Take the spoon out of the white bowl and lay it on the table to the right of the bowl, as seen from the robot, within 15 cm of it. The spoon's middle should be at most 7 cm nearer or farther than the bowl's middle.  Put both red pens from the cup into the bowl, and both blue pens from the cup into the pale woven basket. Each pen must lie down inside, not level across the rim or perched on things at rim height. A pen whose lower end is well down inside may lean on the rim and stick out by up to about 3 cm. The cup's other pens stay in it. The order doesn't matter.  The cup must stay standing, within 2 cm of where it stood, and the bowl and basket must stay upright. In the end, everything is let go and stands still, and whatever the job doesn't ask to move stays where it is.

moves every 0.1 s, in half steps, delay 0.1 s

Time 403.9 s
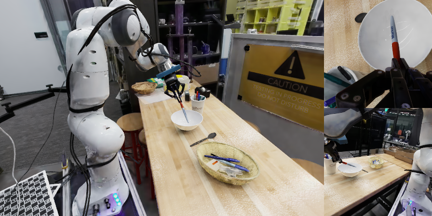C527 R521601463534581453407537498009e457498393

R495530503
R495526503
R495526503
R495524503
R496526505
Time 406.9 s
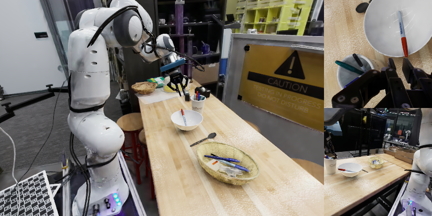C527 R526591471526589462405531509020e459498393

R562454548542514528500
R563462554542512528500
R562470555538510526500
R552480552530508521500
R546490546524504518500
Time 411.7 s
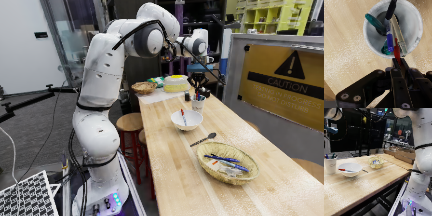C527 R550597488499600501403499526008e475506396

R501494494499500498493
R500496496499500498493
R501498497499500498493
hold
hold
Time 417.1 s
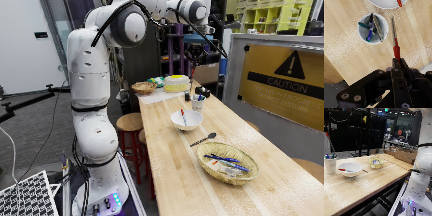C527 R541558481494599511404492528007e463497386

R446554464482490490493
R454554470481488489493
R459562474472488482493
R463568476465490479493
R468574480460490476493
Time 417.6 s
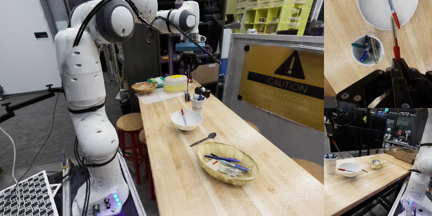C527 R533568473500600497403501523007e456494383

R471576485458488475493
R476578489458488475493
R481582493457490478493
R485586495455492479493
R488590496453492478493
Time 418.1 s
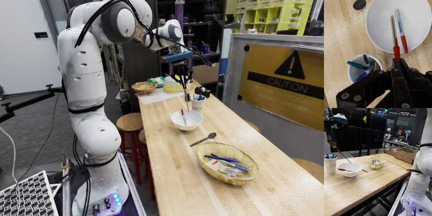C527 R528583468518594470403523512007e456495387

R492592498456492480493
R492588503462494482493
R496576505470496486493
R497562507477500491493
R500548507484500494493
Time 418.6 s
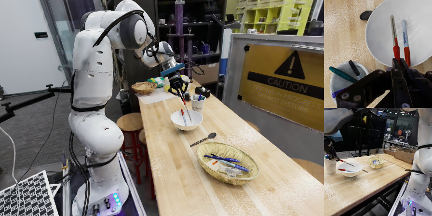C527 R526598466532582452407536499007e461500396

R501536509488502496493
R501526509492502498493
R501522509494502499493
R499518510
R500518512
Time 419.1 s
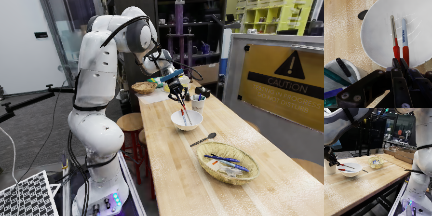C527 R526607465534577447408538496007e464503400

R500514512
R500516512
R500520512
R500518512
R501516513499502498514
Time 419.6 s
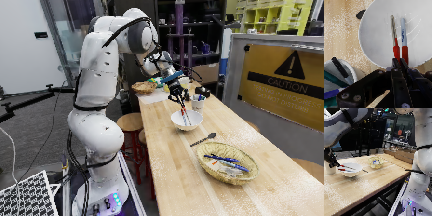C527 R526609465534577446408538496007e465504401

R501512513500502500513
R501508513500502500513
R501506513500502500505
R500506514
R500506514
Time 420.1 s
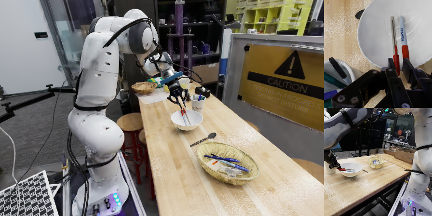C527 R526610465534577445408538496020e465504402

R501506513
R502504511
R502502506
hold
R501496497
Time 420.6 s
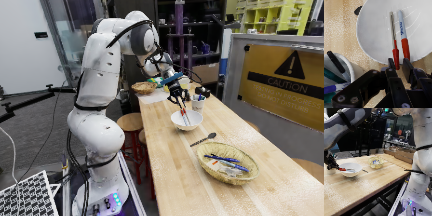C527 R526611467534577446408538497020e466506403

R500494496
R498494494
R497494495
R498496497
R498496497
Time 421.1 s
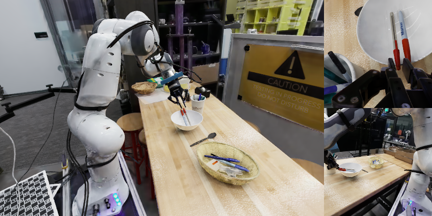C527 R526611467534577445408538497020e466506403

hold
hold
hold
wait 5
R495462503504500502500
R490422511508502502500
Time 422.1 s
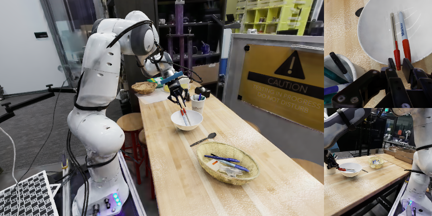C527 R526610467534577445408539497020e466506403

R494402513522504508500
R496396517534508512500
R504410514543510515500
R516426514549510516500
R525446513550508515500
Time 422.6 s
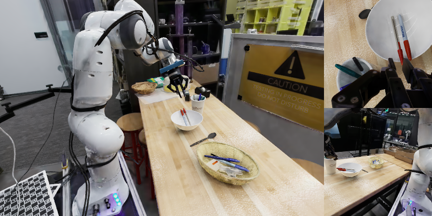C527 R525595469530583453407537506020e461500396

R528458510550508515500
R533466510550508515500
R535468511549508514500
R542472513551510512500
R547476515551510512500
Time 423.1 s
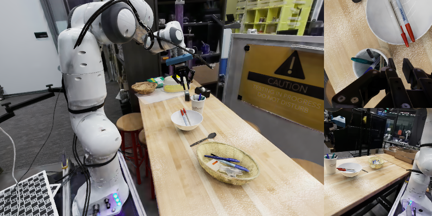C527 R532583472518597482406523524020e456495385

R554482518551510512500
R557488518547508510500
R547494515538506507500
R542502513529504505500
R535506513523502502500
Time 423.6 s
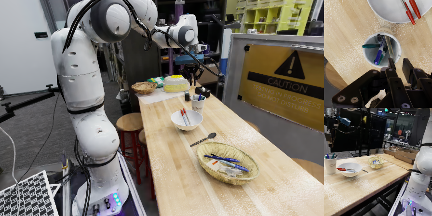C527 R541579474511599507407508535020e455494381

R533508514518502503500
R532510513516500502500
R532512513516500502500
R533514514516500502500
R533514514513500501500
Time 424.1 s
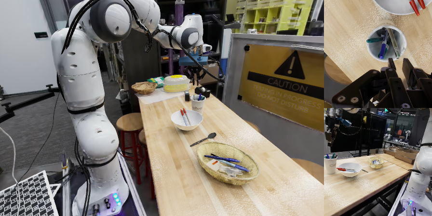C527 R545579475510598515407503538020e456494380

R533514514513500501500
R529512515513500501500
R525510513510500501500
R521508510507500500500
R518508510507498500500
